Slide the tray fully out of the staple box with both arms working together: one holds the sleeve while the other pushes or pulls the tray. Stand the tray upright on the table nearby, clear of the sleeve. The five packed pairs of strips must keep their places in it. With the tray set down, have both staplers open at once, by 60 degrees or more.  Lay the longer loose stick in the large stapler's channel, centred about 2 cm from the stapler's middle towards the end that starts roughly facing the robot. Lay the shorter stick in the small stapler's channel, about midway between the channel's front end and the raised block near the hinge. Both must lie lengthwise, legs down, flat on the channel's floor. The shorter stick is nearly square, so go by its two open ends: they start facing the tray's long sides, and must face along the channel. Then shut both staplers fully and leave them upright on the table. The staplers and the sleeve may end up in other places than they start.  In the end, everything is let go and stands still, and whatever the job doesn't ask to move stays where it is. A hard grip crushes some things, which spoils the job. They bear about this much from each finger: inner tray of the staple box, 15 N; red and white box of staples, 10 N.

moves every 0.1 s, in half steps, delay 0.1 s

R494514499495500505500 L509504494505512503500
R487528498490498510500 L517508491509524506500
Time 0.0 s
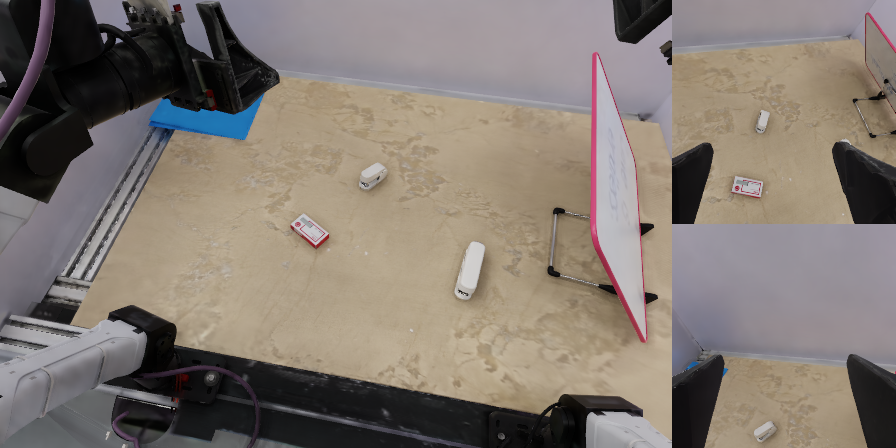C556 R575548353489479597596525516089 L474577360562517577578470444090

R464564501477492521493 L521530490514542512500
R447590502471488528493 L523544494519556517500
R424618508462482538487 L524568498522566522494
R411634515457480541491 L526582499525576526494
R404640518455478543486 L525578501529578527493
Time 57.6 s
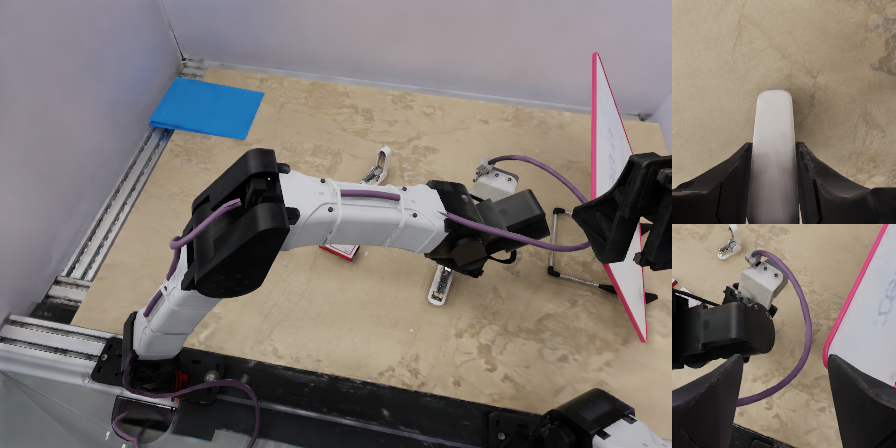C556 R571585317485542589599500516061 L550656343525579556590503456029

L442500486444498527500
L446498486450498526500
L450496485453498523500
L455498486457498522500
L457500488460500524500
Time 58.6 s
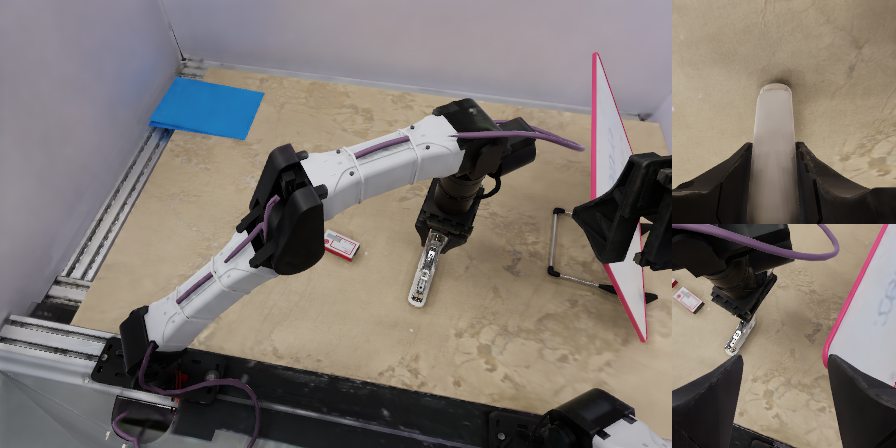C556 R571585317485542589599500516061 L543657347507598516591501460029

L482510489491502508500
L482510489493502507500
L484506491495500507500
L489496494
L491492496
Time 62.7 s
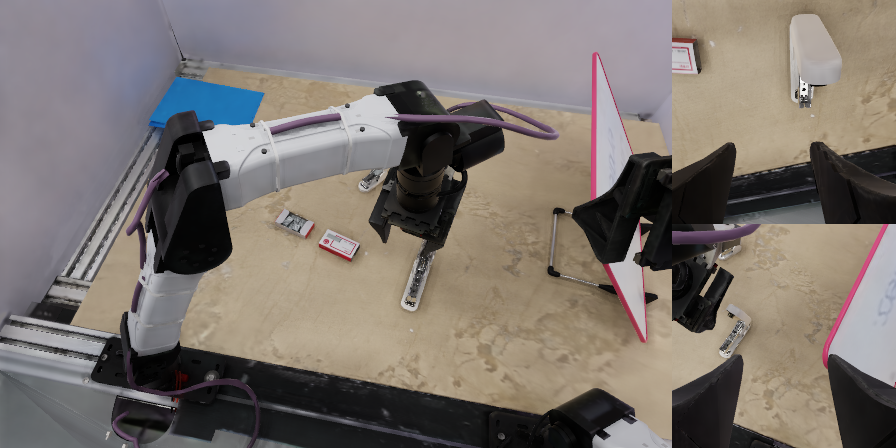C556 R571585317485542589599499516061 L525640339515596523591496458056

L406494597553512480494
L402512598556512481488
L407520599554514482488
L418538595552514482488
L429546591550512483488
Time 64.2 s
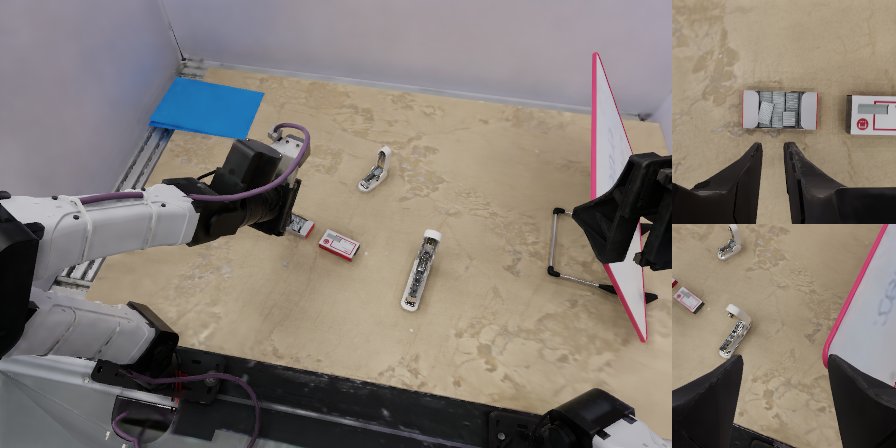C556 R571585317485542589599499516061 L477660363532570563589500455017

L507528505501506504500
L505528505501506504500
L505528505499506504500
L505530503499506506500
L502526502499504504500
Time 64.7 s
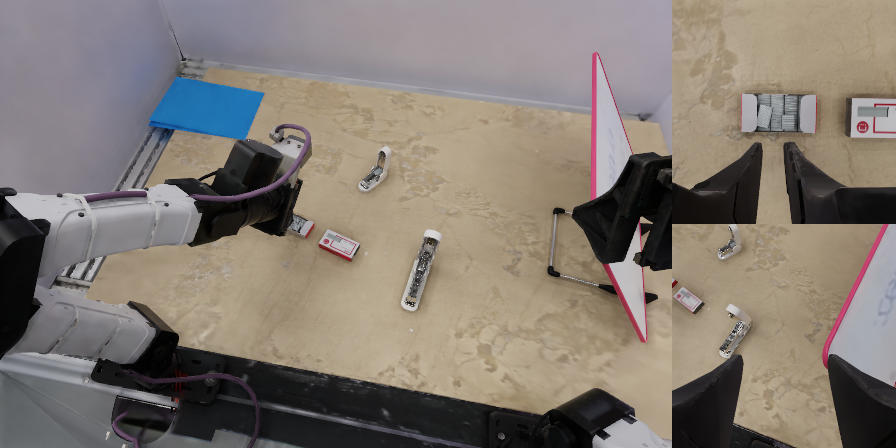C556 R571585317485542589599499516061 L478661364533570563589500454017

L502516502
L504504501
L505496503
hold
hold
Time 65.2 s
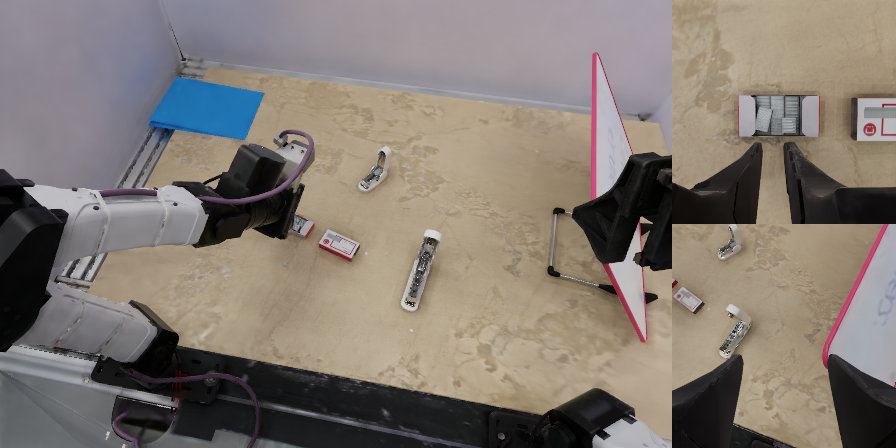C556 R571585317485542589599499516061 L478663364533571563588501453017

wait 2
L510488512502500498500
L522472528507500495500
L530474541507500495500
L538472552509502494500
L539480556509502494500
L535490555507502495500
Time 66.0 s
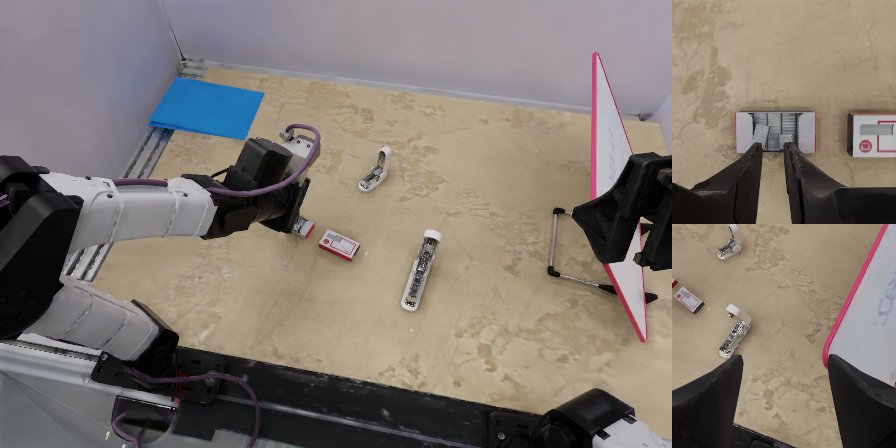C556 R571585317485542589599499516061 L481663368533570563588501452017

L521506537504500497500
L508520523500500500500
L505518513
L502514512
L500510508
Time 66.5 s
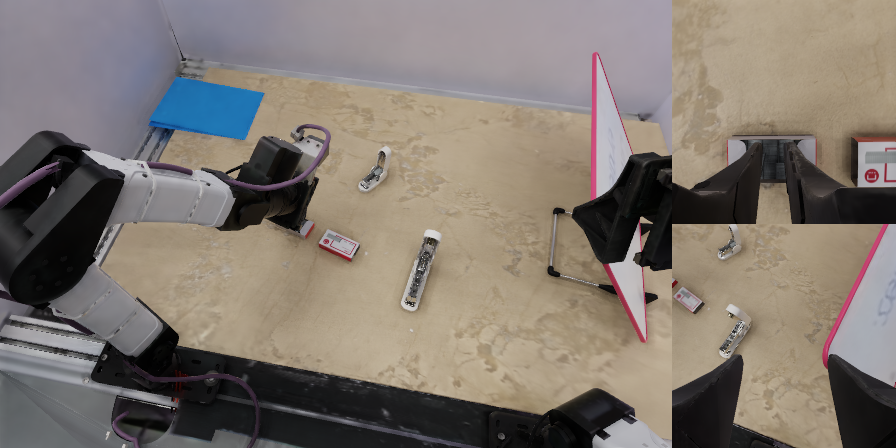C556 R571585317485542589599499516061 L483668371533572562587502452017

L497510505
L496508503500498500500
L496506503
L496502503
L496502503
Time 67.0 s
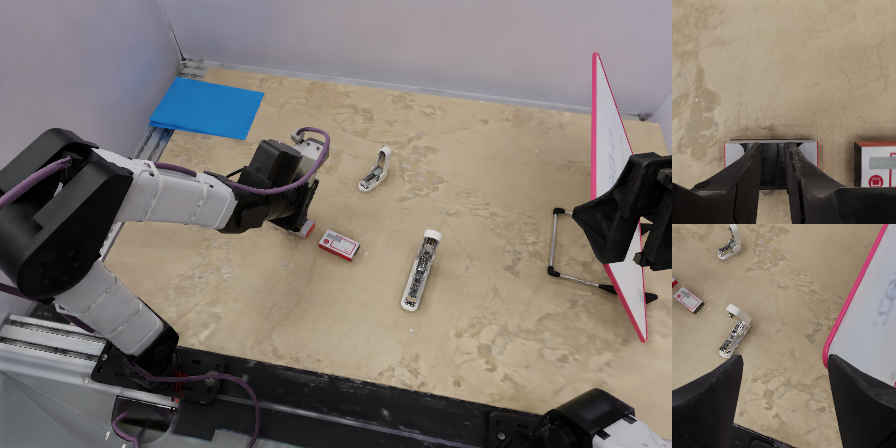C556 R571585317485542589599499516061 L484669372533571562587502451017

L496502503500498500508
L496502503500498500508
L496500501498498500514
L496500501498498500509
L501486506502498498514
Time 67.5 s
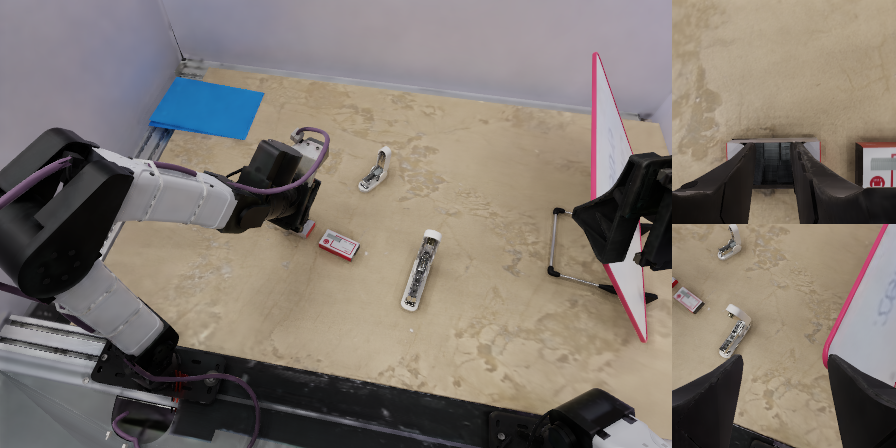C556 R571585317485542589599499516061 L483669372533571562588502452029

L508470511504500497508
L510462512505500495510
L513452516507500495505
L511448514507500495500
L510448512507500495500
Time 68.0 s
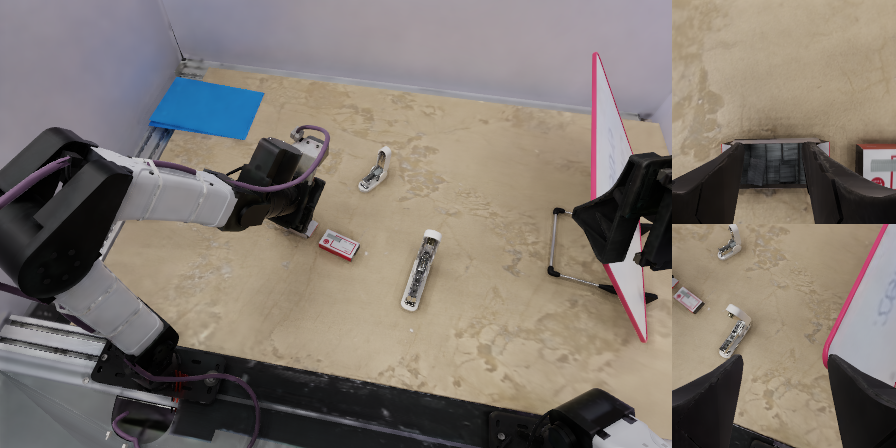C556 R571585317485542589599499516061 L483668372533571562588502452044

L508448509505502495494
L507452505504504497494
L498466490500510500492
L490478478496516503500
L483480473498524502488
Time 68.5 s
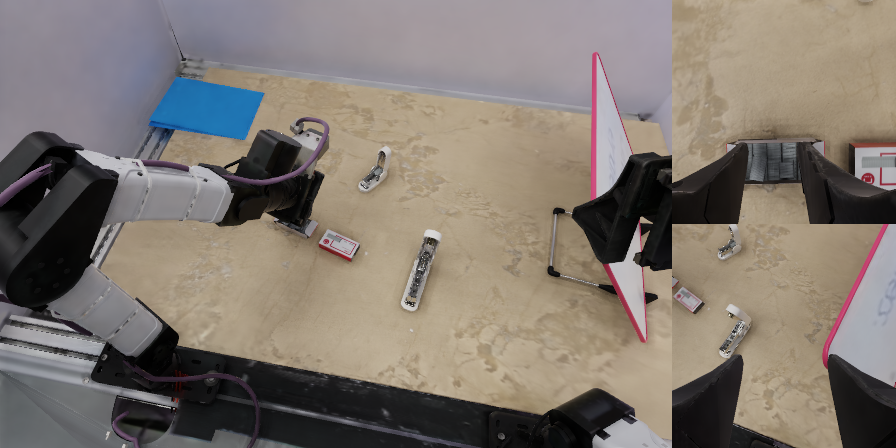C556 R571585317485542589599499516061 L484665373534571562587501451036

L476480470498530502490
L474482470500532500488
L477480476502532500489
L485494483502524500489
L491508485498520500494
